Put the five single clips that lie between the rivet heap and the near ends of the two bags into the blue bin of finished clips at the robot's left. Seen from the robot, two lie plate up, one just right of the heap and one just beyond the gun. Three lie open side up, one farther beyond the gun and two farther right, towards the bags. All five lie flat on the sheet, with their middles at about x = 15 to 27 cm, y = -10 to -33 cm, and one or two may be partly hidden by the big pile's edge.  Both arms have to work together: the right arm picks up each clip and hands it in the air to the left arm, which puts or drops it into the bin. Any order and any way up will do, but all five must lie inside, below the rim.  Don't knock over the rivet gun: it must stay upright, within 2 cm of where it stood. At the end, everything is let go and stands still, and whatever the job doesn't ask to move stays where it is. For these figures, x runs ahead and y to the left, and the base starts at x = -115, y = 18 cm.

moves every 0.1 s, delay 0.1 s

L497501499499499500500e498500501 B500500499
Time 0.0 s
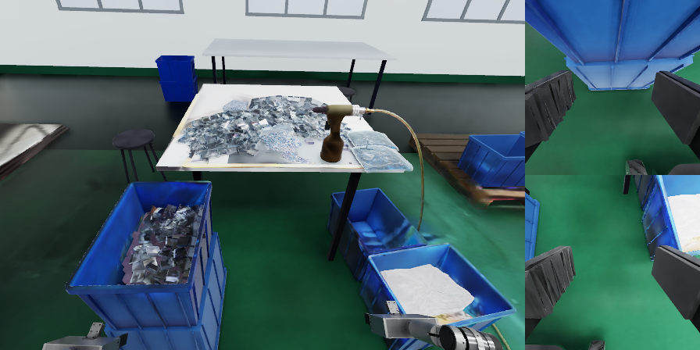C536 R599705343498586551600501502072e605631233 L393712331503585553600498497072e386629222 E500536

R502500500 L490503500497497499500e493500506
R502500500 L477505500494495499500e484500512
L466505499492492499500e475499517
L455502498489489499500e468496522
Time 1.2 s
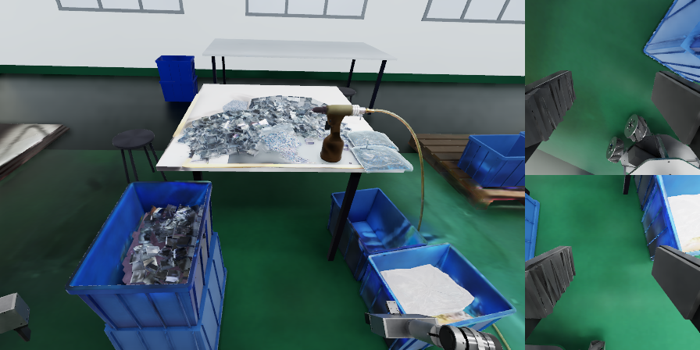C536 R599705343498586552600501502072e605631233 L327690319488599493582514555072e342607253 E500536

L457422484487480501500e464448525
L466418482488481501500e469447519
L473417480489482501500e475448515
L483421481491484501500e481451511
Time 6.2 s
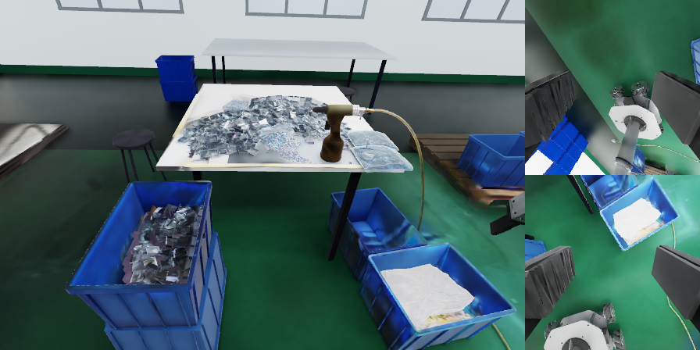C536 R644601346508592537593506464072e676547262 L308620300498589455545541580072e322563265 E500536

R474459525497505497500e475440540
R462462525497504498500e467443540
R454465522497503499500e461449538
R443469520497501499500e454454538
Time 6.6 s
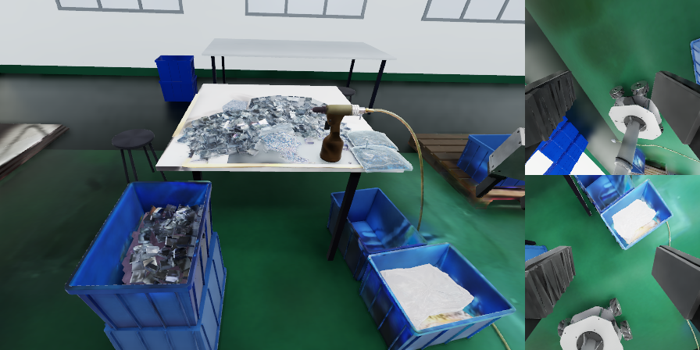C536 R628584356512594532590503458072e663523279 L308620300498589455545541580072e322563265 E500536

R437475516497501500500e449461536
R433482511497501500500e447468533
R433488506496500500500e447476529
R435493502496499501500e449482524
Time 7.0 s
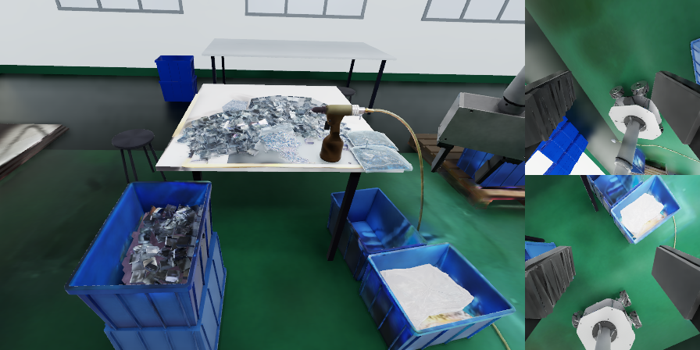C536 R600575362512596527590501456072e643509292 L308620300498589455545541580072e322563265 E500536

R440498499496500501500e453487519
R447501496496500500500e458492516
R456502494497499501500e466495511
R468502495e476497507
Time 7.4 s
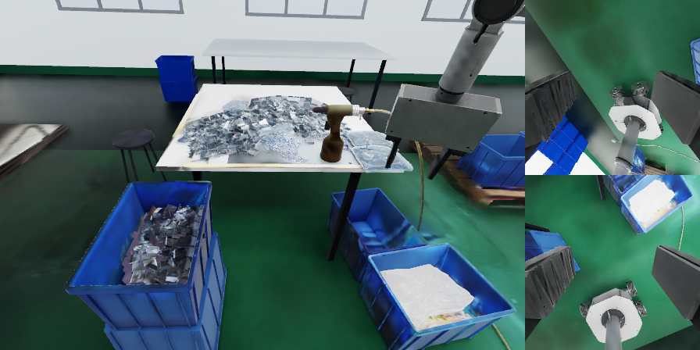C536 R577575360509597521590501456072e626504300 L307620299498589455545541580072e322563265 E500536

R481502497e486499504
R493501499e494500502
hold
hold
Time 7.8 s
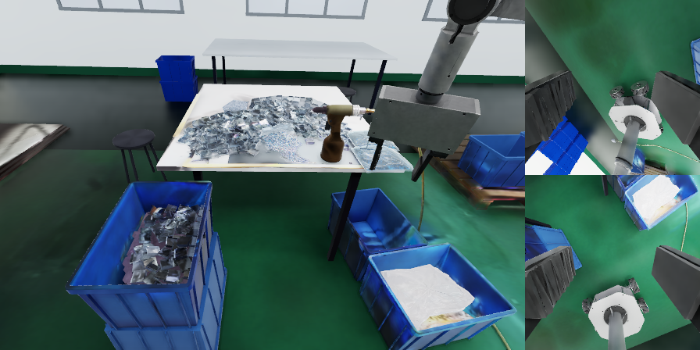C536 R573575360510597521590501456072e621503302 L308620300498589455545541580072e322563266 E500536

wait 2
B504497502
B507493503
B511490504
B514488505
B515487505
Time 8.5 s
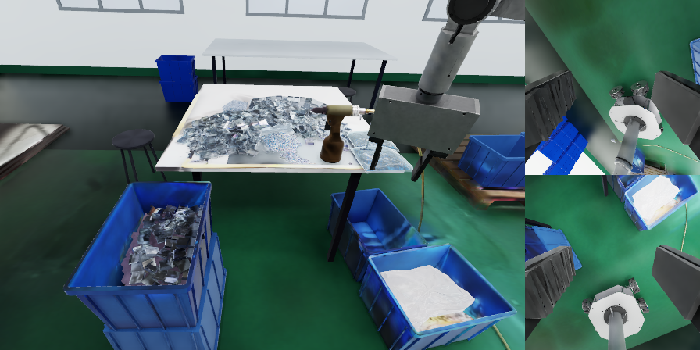C536 R573575361510597521590501456072e622503302 L308620300498589455545541580072e323563266 E500536

B515487505
B514487506
B514487506
B514487506
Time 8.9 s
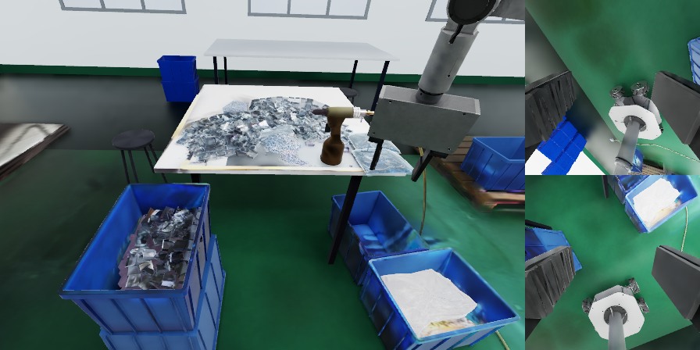C536 R573575360510597521590501456072e622504301 L308620300498589455545541580072e323564265 E500536

B514487506
B515487506
B515487506
B515487506
